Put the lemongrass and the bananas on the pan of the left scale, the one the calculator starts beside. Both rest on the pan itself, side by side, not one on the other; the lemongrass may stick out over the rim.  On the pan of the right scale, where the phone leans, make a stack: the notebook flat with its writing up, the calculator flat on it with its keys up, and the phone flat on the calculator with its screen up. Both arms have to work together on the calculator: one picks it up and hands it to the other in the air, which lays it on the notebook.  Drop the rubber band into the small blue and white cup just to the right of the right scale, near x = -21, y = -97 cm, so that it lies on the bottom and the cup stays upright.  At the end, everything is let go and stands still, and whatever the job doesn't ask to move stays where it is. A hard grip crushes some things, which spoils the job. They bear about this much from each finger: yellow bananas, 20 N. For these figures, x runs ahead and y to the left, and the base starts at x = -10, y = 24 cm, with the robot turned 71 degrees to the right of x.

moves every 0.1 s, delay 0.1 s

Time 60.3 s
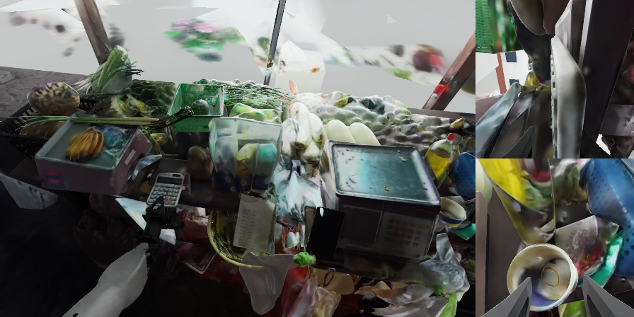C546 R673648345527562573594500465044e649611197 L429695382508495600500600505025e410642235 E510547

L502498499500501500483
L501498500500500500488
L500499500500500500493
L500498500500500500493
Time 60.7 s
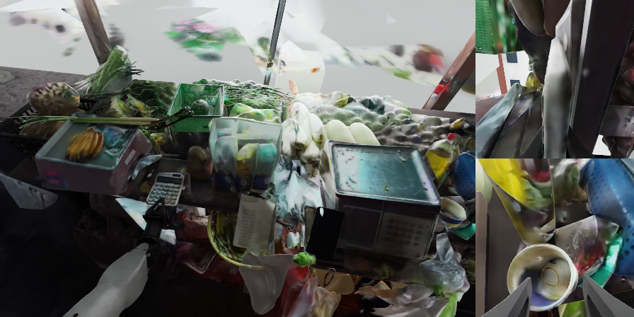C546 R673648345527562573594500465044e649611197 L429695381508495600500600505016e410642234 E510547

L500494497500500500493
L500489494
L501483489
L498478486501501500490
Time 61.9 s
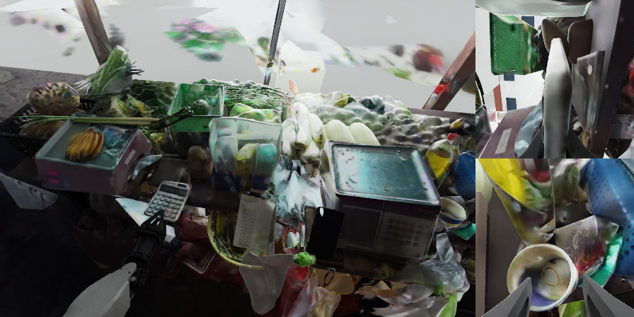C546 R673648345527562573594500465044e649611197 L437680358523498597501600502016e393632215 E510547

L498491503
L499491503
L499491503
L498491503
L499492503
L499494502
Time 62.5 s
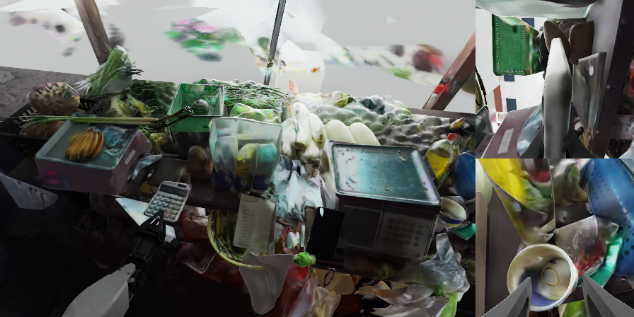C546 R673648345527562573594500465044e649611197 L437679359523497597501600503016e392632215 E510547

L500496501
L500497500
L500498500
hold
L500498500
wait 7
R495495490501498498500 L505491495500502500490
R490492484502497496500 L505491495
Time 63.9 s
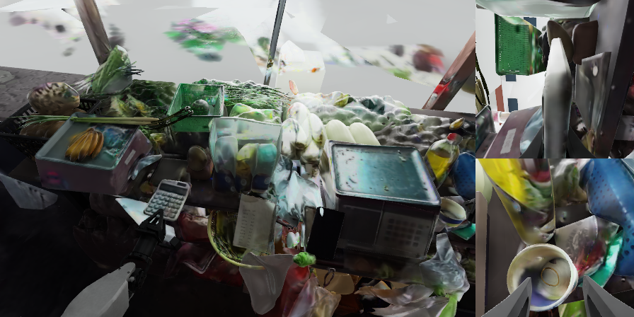C546 R673647344527561574594500465044e650610195 L438678359523496597501600504016e391631215 E510547

R487492478502495494500 L507487492500504501490
R488495478502495494500 L504494494
R489496477501495495500 L510485489499505501490
R488494477501495495500 L507489492499503500490
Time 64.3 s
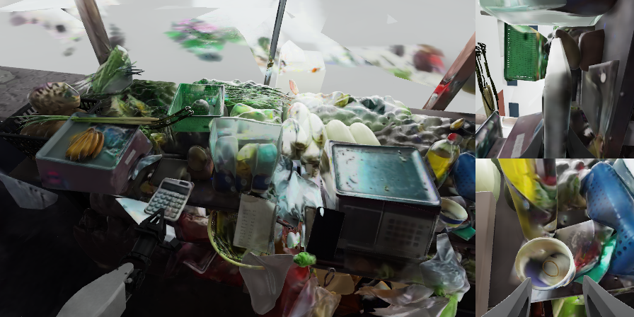C546 R669643335528555579595493471044e652605185 L441672356528496596501600504016e388628213 E510547

R486493478502495494500e500488475 L504492495
R485495478502495494500e498490474 L508490491499504500490
R484497477502495495500 L507491491499504501490
R484498476501495496500 L504493495
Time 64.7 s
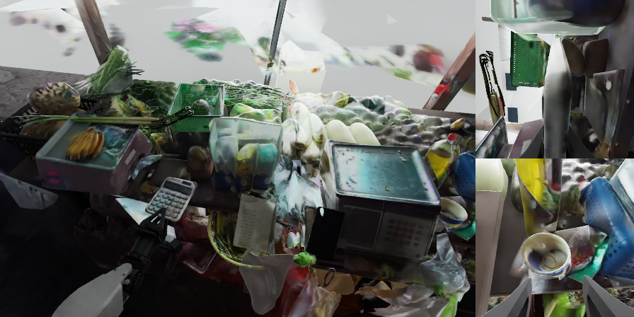C546 R664639328527549583596486476044e652600175 L443668353532495595501600504016e385625212 E510547

R484496476501495495500 L507491490499503501490
R483495476502494494500 L507491492499503500490
R484497479501494495500 L505493495
R474492465503491491500 L508490490498504501490
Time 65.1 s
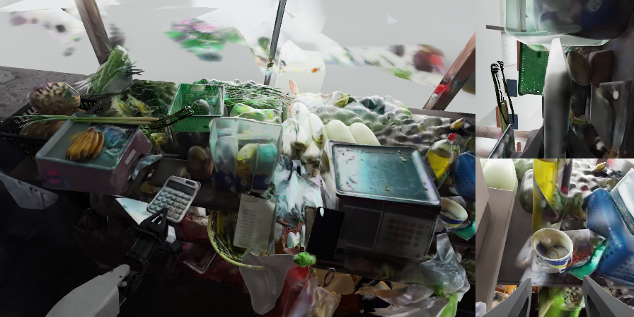C546 R660636321525545586596479482044e650597166 L445665351534495594501600505016e382622211 E510547

R459487457507488486500e473498448 L515481484498507501490
R443485449510483481500e462502437 L521472481500509501490
R425490451511480479500e458505439 L523477480499509501490
R415493455511479476500e460504446 L525480480498509501490
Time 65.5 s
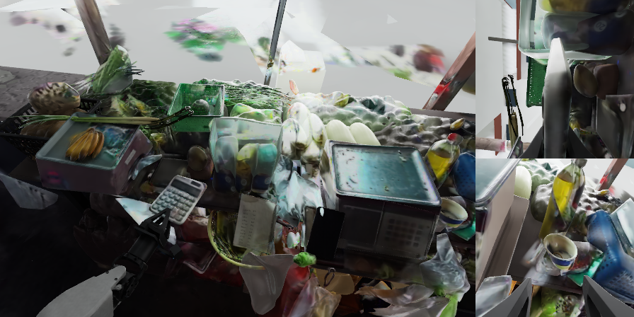C546 R647631310519531593592462494044e644597154 L452657345543497590501600503016e377617210 E510547

R409495465512479476500e467505461 L526480480499510500490
R410498476511480478500e477505477 L527481481499510500490
R414496484511480478500 L529484482499510501490
R420493488512481479500 L531485481499510501490
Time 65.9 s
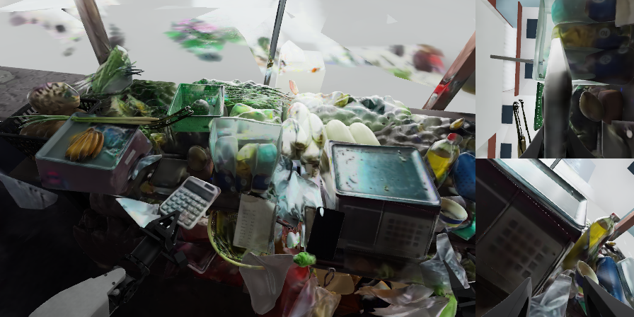C546 R612631300499514599574434510044e635599143 L462648339554497584502600502016e373612211 E510547

R425495490511482480500e498506504 L533488481499511501490
R429496491510483481500e496512507 L534489482499511501490
R431493493511485482500 L535489483499510501490
R430493493511484481500 L535487484499510501490
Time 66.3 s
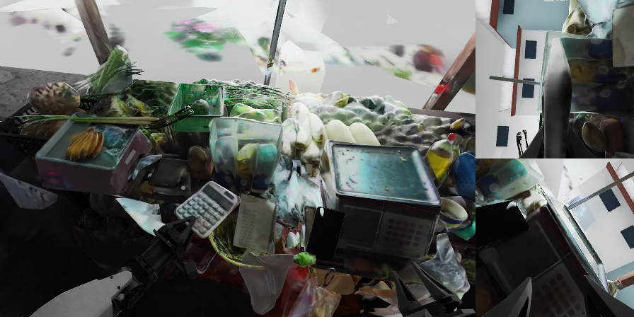C546 R581631295476503597549414515044e635602146 L476644331565499576501600501016e372610213 E510547

R434493499511484481500 L536487484499511501490
R437494504510485483500 L535487484500511501490
R446495510509488485500 L534487485500510501490
R460497511507491489500e496523525 L521492491500506500490
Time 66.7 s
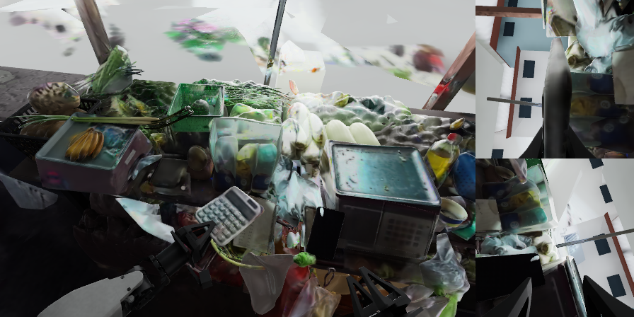C546 R557630294457499590526404511044e636608155 L490640325576500565500600499016e372611217 E510547

R462497513507492490500e492525525 L521492491500506500490
R473499512505495492500 L514496494500504501490
R474499516505495493500 L523492490500507500490
R478501514504496494500 L516494493500505500490
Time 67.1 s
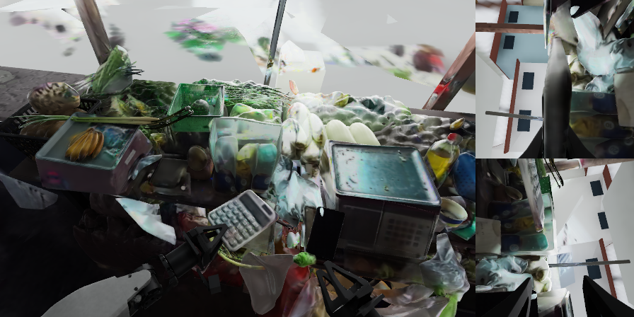C546 R544631298448498586513401505044e633618163 L496638322580501560499600499016e373613219 E510547

R472504517504495493500 L522491491500506500490
R478500515504496494500 L515494493500504500490
R478500514503496495500 L516493493500504500490
R478499514504496495500 L516494492499504500490
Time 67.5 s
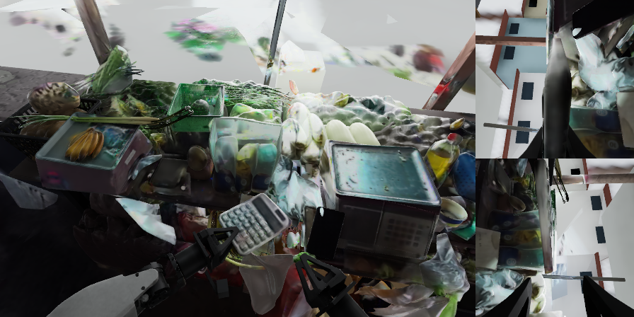C546 R534632303443498582504400501044e628626170 L502636319584501554499600500016e375615221 E510547

R484501509502497496500 L512496495500503500490
R496497506 L506496497
R501497502
R501499500
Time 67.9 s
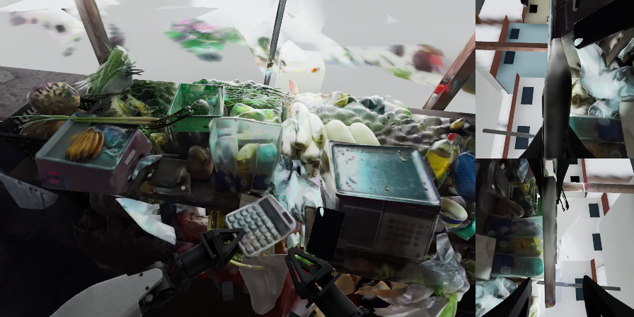C546 R529633305440499580501400500044e626629174 L505635317585501552499600500016e375616222 E510547

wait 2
R496500507500500501500
R492502514501500502500
R487503521
R483501525502500502500
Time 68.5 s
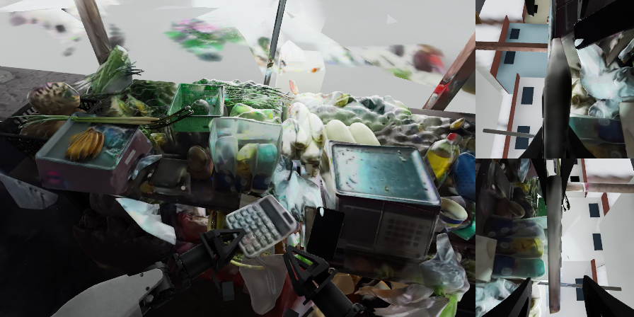C546 R527635309440498580502400499044e623632177 L505635317585501552499600500016e376616222 E510547

R483498524502500502494
R485497522502501502494
R488496516501500501495
R491497512
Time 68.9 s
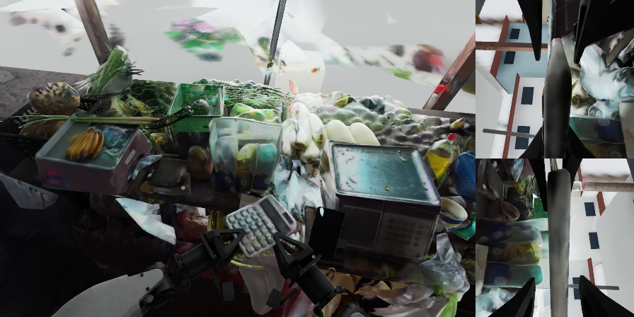C546 R522635317441495580504400497037e616638183 L505635317585501552499600500016e376616221 E510547

R495497506500500500491
R498499502500500500482
R499499500500500500482
R499499500500500500486
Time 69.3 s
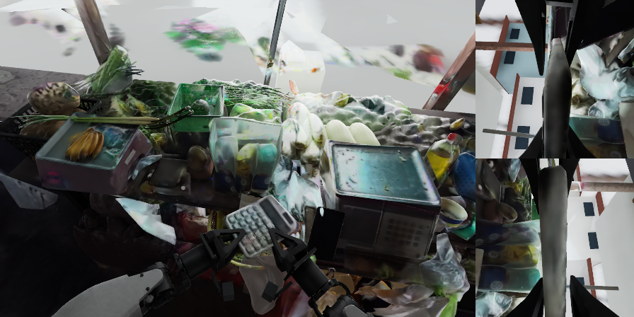C546 R521635319441496580504400498017e614640185 L505635317585501552499600500016e376616221 E510547

R499499500500500500488
R499499500500500500489
R499499500500500500493
R500499500500500500493
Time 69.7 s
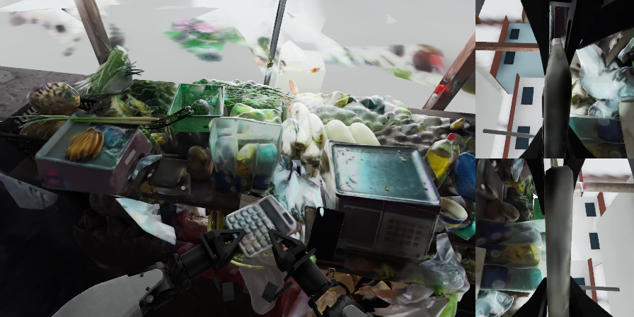C546 R520635319441496580503400497016e614640185 L505635317585501552499600500016e376616221 E510547

R500499500500500500493
hold
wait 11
L500498500500500500530
R500498499 L500498500500500500530
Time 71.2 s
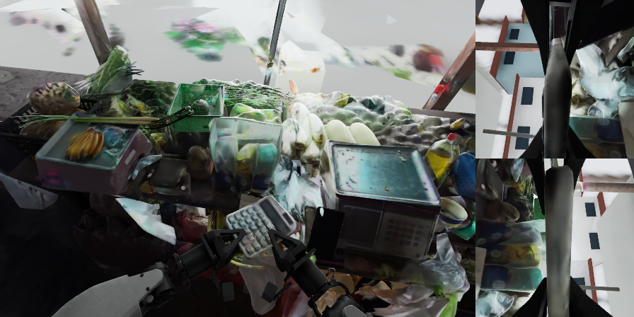C546 R520635319441496580503400498016e614640185 L505635317585500552500600500022e376616221 E510547

R500497500 L500500500499500501522
R500493500 L499502501
R500493500
R500493500
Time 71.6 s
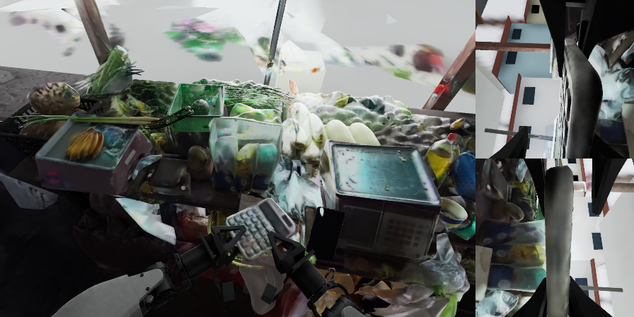C546 R520637318441498580503400499016e614640185 L506634317585500552500600500044e376616221 E510547

R500495500
R500496500 L491500495
R500497500 L482500490
R500497501 L473501486497500501500
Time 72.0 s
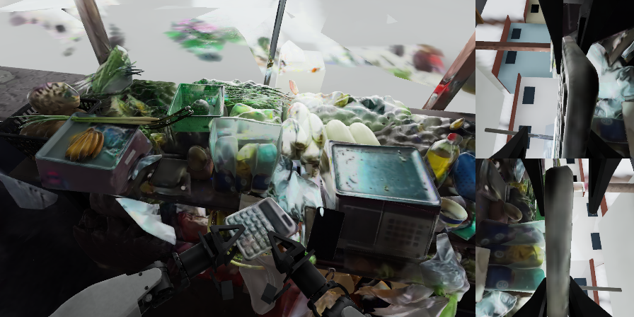C546 R520636318440497580503400498016e614640185 L501633316585500552500600500044e372610221 E510547

L470503485494500503500
L472499503483499507500
L476497520473499510500
R515494497500502500490 L483492532470499511500
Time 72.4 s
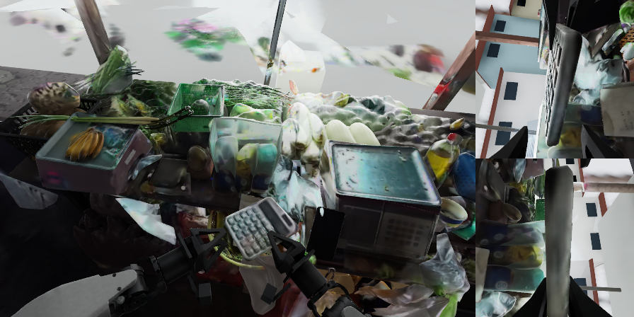C546 R520636318440497580503400498016e615639184 L491636318583520552493596474044e364599224 E510547

R530490494500504500490 L489492532476499510500
R524492494500503499490 L494492524484499507500
R530493490499504499490 L498497521489498505500
R519495491498503500490 L501505519488498505500
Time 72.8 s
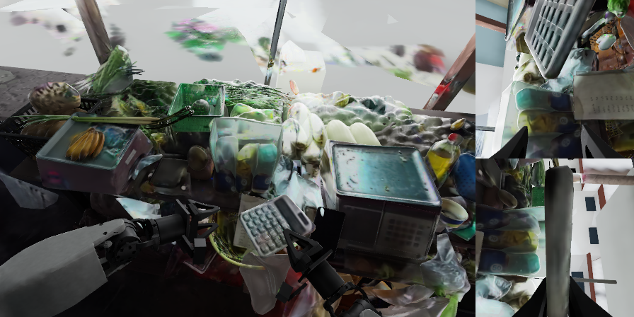C546 R532632317446497584503400498016e621634180 L488634328579544543482583447044e364596236 E510547

R532486490500505500490 L502507521488498504500
R522495492499503500490 L505501525488498503500
R533489490500505500490 L506504524489498503508
R521496492498503499490 L510507523489498503508
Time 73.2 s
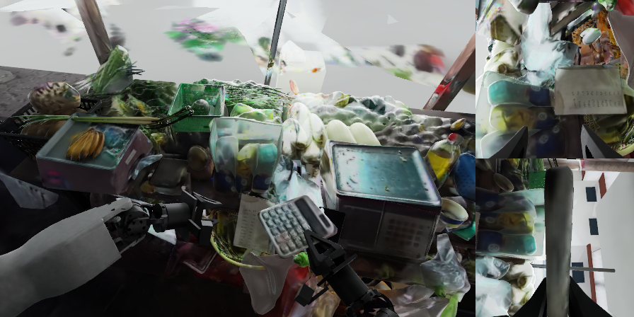C546 R542629315450497587503400498016e626629175 L490638334575555536479572434047e368602241 E510547

R510496495 L509504517494498502505
R521494492499503500490 L510505518493498502500
R520492493 L510510517491499503500
R533489489500505499490 L514516523488498504505
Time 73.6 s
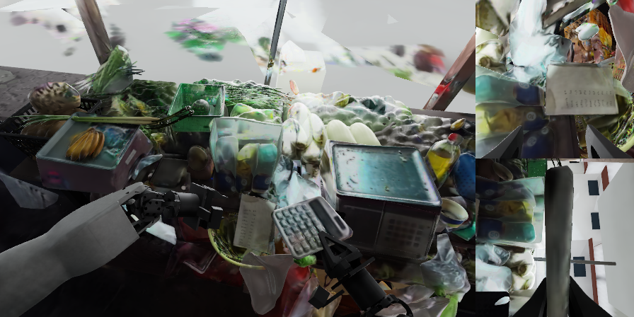C546 R551625313456496590503400497016e631624171 L493643340571564529476561425052e376610249 E510547

R520497492498502499490 L516511522491498502505
R530491490499505499490 L519514524489498503500
R520496492499503500490 L516512520491499503500
R529491490500505500490 L519517523489498503506
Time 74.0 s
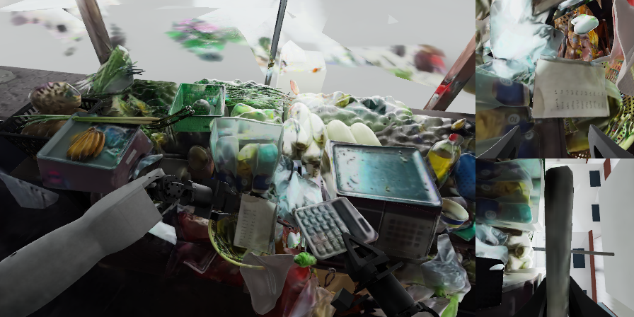C546 R564622310462497592502400498016e637615166 L500651348567572519474546415057e388619260 E510547

R521497492498503500490 L516512520491498502506
R528492492499505500490 L519515525489498503500
R522495492498503499490 L516512517491499503500
R536490489499507499490 L519518524488498504506
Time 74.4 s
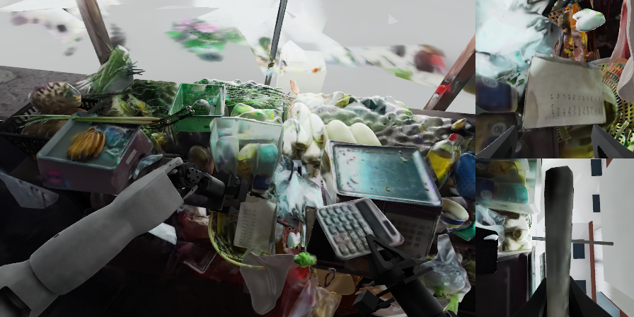C546 R574619308468498595502400498016e641608161 L505658354563577510474533409061e398623268 E510547

R523497491499504499490 L516510518491499502506
R536491489499507500490e506472480 L520518525488498504500
R524497491498505500490 L516511517492499503500
R537491489499508500490e498479477 L515513517492499503500
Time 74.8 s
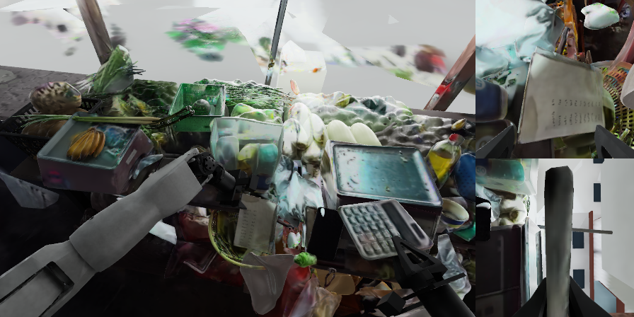C546 R585616306475499597501400499016e643600155 L511665362559581499474517405067e409626277 E510547

R547491486498510500490 L517510516491499502500
R559487485498512500490e474491457 L508511512493499502500
R565488482498513500490e461501452 L506501506
R557491482498512501490e457510457 L502497499
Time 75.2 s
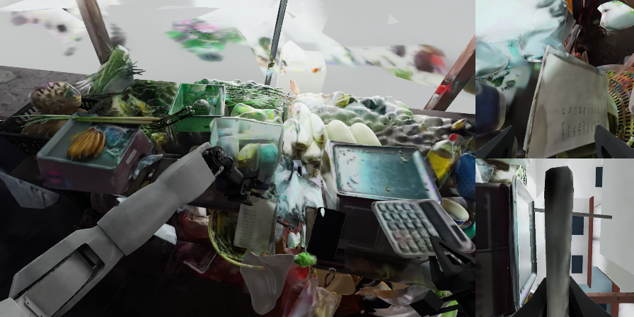C546 R605611302488500599499400500016e636597144 L515667367558581494475511404067e417626283 E510547

R547494485498510501490e460513468
R525497491499506501490 L499501499
R509500496
hold
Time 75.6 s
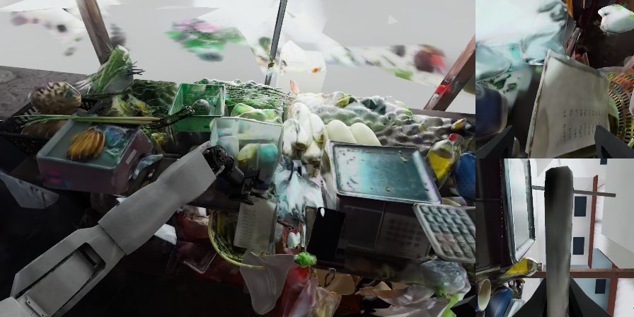C546 R614610298495501600501400501016e627600136 L515667366558581494475511404067e418626283 E510547

hold
hold
L502507501
L505514503500501500500
L510523505500503500500
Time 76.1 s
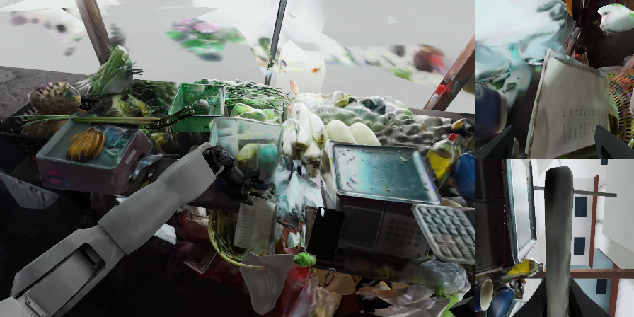C546 R614610298495501600501400501016e627600136 L515670367558581493475510404067e419627284 E510547

L515527505500504500500
L518527506500503500500
R500498500 L518524508501503499500
R500498500 L511514501499503500495
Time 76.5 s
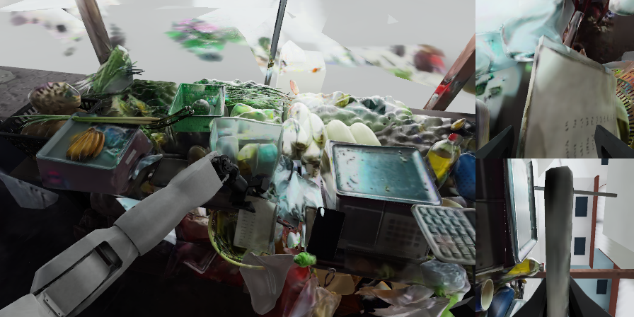C546 R614610298495501600501400501016e627600136 L519683368557582489469509405067e425628285 E510547

R500498500 L505506493497502501495
R500498500 L500494485495501502484
R500498500 L495488480493500502487
R500498500 L492484476492500503482
